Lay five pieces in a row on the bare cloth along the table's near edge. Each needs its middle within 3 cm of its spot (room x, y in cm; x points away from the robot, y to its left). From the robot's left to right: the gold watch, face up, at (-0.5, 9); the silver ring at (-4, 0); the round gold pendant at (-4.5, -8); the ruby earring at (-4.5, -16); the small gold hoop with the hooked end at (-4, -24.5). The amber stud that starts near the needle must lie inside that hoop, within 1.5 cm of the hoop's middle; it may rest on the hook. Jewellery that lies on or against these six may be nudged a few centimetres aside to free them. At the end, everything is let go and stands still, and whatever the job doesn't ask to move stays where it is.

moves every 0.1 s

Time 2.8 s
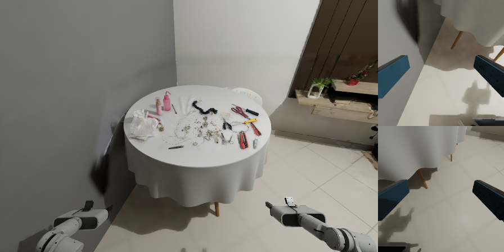C536 R604695368500568574600500500094e607642240 L397698367499569572600499502094e393642240 E500536

R500482500e500482500 L500481501e500482500
R500482500e500482500 L500481501e500482500
R500482501e499482500 L501481501e500482500
R500482501e499482500 L501480501e500482501
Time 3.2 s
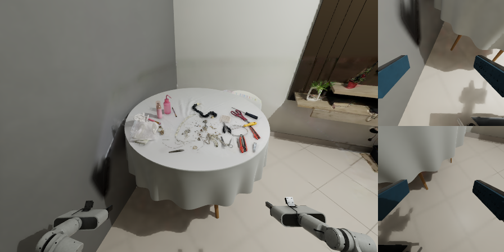C536 R603695367499568574600500501094e608642239 L396698364499569572600499503094e394642237 E500536

R501482500e500482500 L501480501e501482501
R501482500e500482500 L501481501e501482501
R500489500e500489500 L501488502e500489501
R500496500e500496500 L500494502e500496501
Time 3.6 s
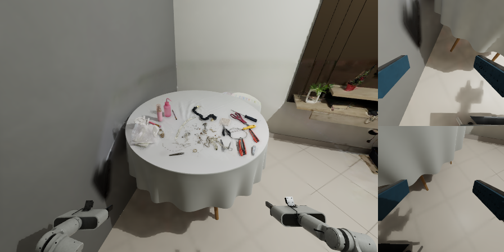C536 R603698367499568574600500501094e607644239 L396700365499569572600499502094e393645238 E500536

Re500499500 L500498501e500499500
Re499499500 L501498501e500499500
Re499499500 L501498501e500499500
L501498501
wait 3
R495495504499501500460 L503499500
R490491507497501501460 L506499500500501500500
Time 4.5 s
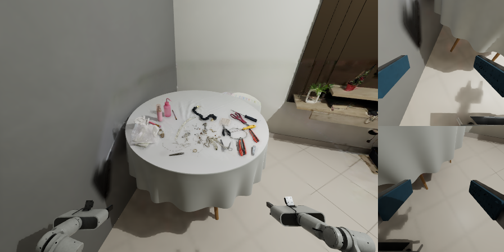C536 R602697368500569572600500500077e604644242 L397700365499569572600499502094e393645238 E500536

R483483512494503503460 L512499501500503500500
R478479515491505503460 L517500500500504500500
R472474519488506504471 L521500500500505500500
R469471521485508506484 L524499499500506500500
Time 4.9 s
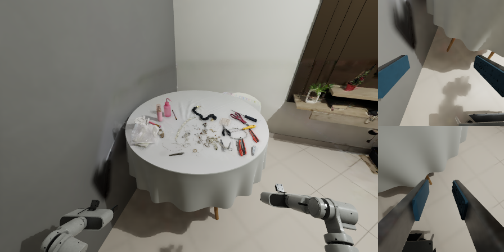C536 R594690373501578562600504494034e594643256 L403700365503569572600499497094e393645239 E500536

R467469523483509506494 L526499498500506500500
R466468523482509506500 L527499498500507500500
R466467523483508506500 L527499498500506500500
R467467523484508506500 L525500497500506500500
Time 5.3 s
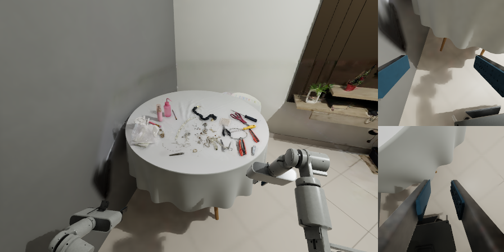C536 R578677383500593537597509476029e579624288 L416700364511569571599499486094e394645239 E500536

R471470520487506505500 L522500497500505500500
R474473518490504504500e497450542 L519499496500504500500
R480479515494503503500e502462530 L513499497500503500500
R487484511496502501500 L508500498500502500500
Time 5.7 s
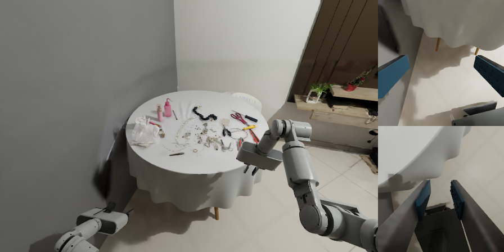C536 R569668389497597524594510469028e576606304 L422701363515569571598499481094e395645239 E500536

R494492505 L504500500
R498496502
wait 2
B504498506
B508497512
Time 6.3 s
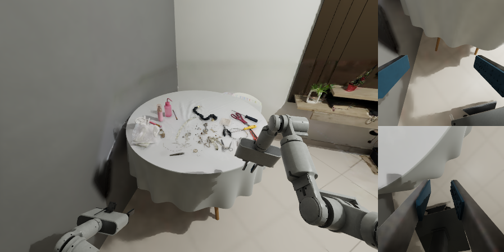C536 R568666391498597523594510468028e575603307 L423701363515569571598499480094e395645239 E500536

B512496517
B515495519
B516495520
B516494520
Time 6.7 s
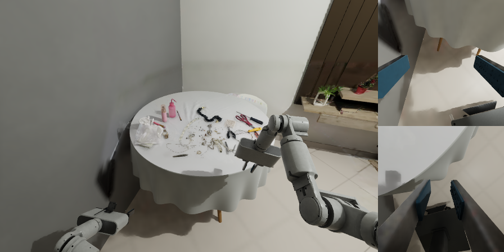C536 R568664392498597523594510468028e576601307 L423699364515569571598499480094e396643240 E500536

B516494521
B516494521
B516494521
B516495521
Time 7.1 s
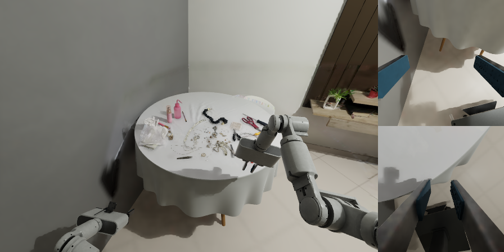C536 R572664393498597523594510468028e580601309 L427698366515569571598499480094e400643242 E500536

B516495521
B515495520
B515494520
B515494521
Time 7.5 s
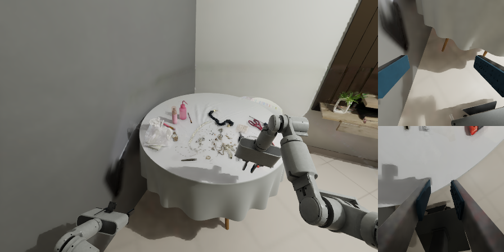C536 R567666390497597523594510469028e576603306 L423701362514569571598499481094e396646238 E500536

B516494521
B516494521
B516494521
B516494521
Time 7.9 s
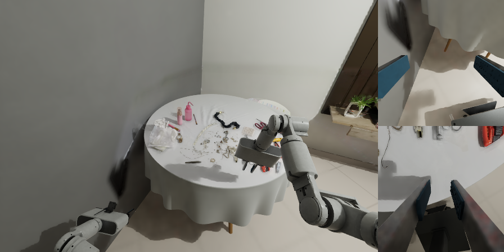C535 R569662395497597523595510469028e577600311 L424697366514569571598499481094e398642242 E500536

B516494521
B516495521
B516495521
B515495520
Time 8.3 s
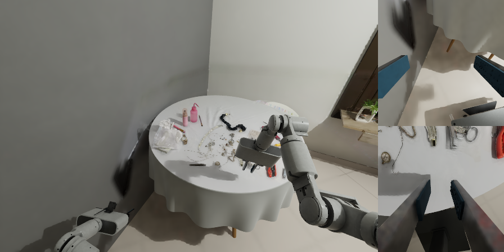C536 R568666392497597523595510469028e577603308 L424701363514569571598499482094e398645238 E500536

B515494520
B515494520
B515494521
B516494521
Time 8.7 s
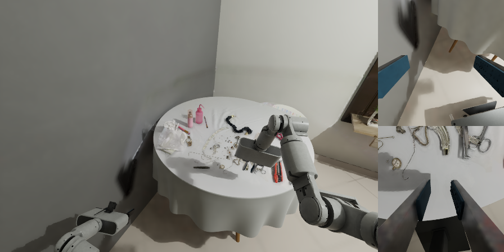C535 R567665393497597523594510469028e575603309 L422700364514569571598499481094e395645240 E500536

B516494521
B516494521
B516494521
B515494521
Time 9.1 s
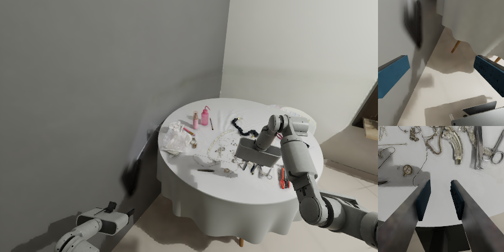C536 R570664393498597523594510468028e578601308 L425699366515569571598499480094e398643242 E500536

B515494521
B515495521
B516495521
B516495520
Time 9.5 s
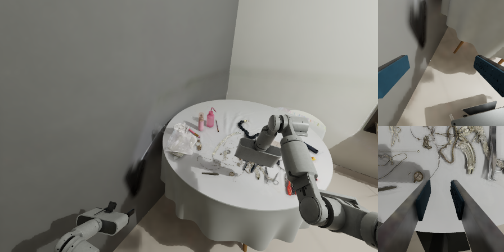C536 R565665392497597523594510469028e573602307 L420700363514569571598499481094e393644239 E500536

B516494520
B516494521
B516495521
B515495521
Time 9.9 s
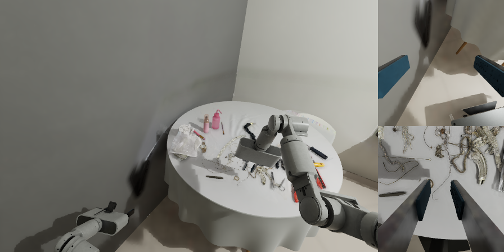C536 R567666393497597523595510469028e575603309 L422701364514569571598499481094e396645240 E500536

B515495521
B515495521
B516495520
B516495520
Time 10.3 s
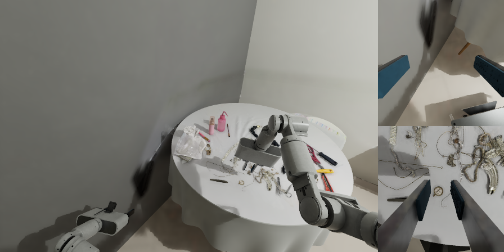C536 R568667390497597523594510469028e576604305 L423701362515569571598499481094e397646238 E500536

B516495521
B516495521
B516496521
B516496521
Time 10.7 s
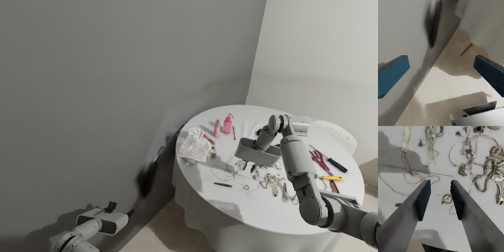C536 R568664393497597523594510469028e576602308 L423699364515569571598499481094e396644240 E500536

B516496521
B516496521
B516496520
B516496520
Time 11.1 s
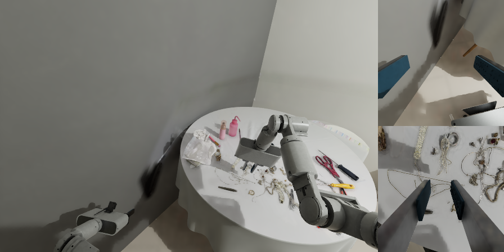C536 R567670390497597523594510468028e574608306 L422705362515569571598499481094e395650238 E500536

B516495521
B516495521
B516495521
B516496521
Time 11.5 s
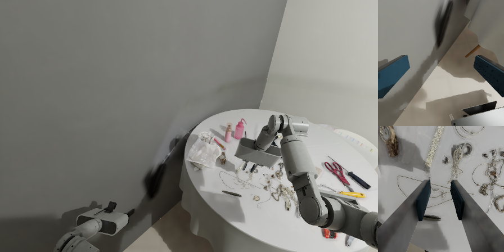C536 R566664392497597523594510469028e574601307 L422699363514569571598499481094e395644239 E500536

B516496521
B516496521
B516496521
B516496520
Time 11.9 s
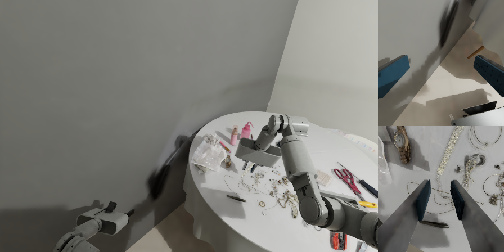C536 R568665391497597523595510469028e576602306 L423700361514569571598499482094e397644237 E500536

B516495520
B516495521
B517495521
B517496521
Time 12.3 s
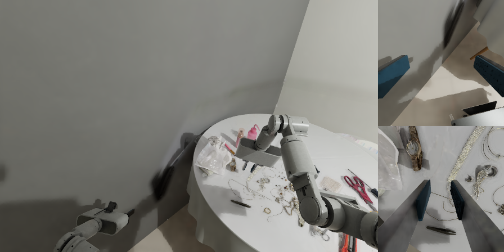C536 R570665390497597523594510469028e578602305 L425700361514569571598499481094e399645237 E500536

B517496521
B516496521
B516495521
B516495520
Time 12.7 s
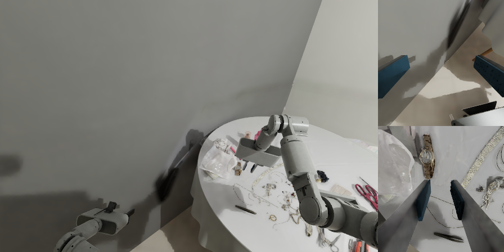C536 R571665389497597523594510469028e579602305 L427699361515569571598499481094e400644237 E500536

B516495520
B516496520
B512497515
B508498510
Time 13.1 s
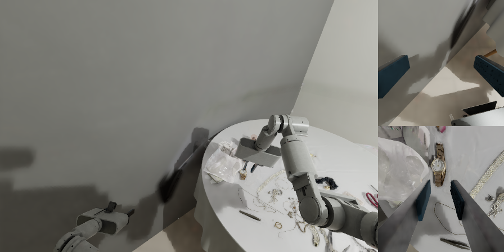C535 R569663391498597523594510468028e577601307 L424698364515569571598499480094e397643240 E500536

B504499505
hold
hold
hold
hold
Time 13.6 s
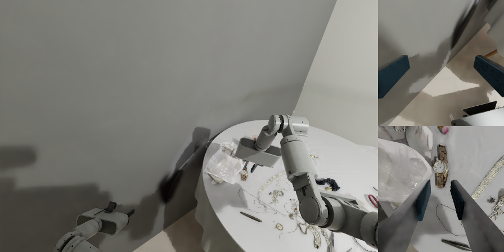C535 R569663391498597523594510468028e577601306 L424698364515569570598499480094e396643240 E496537

E308557
E308557
E351523
E421502
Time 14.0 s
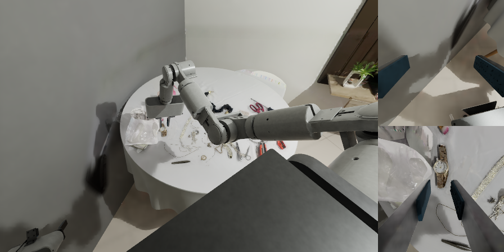C547 R471663401485597518596510527028e525601336 L367698297472569567592499539094e415643179 E466547

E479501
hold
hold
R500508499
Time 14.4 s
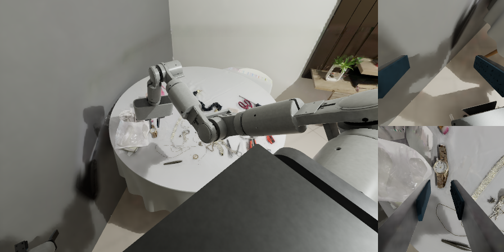C547 R459663399484597517594510534028e518601337 L363698287468569564589499546094e419643173 E462547

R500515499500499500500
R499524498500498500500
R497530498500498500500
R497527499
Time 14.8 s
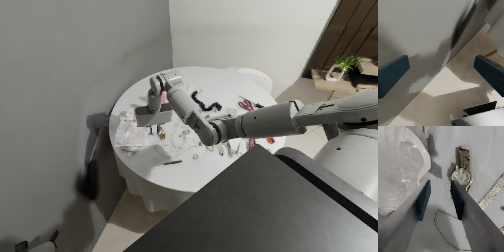C547 R459673398483597516593510535028e519603337 L363698287468569564589499546094e419643173 E462547

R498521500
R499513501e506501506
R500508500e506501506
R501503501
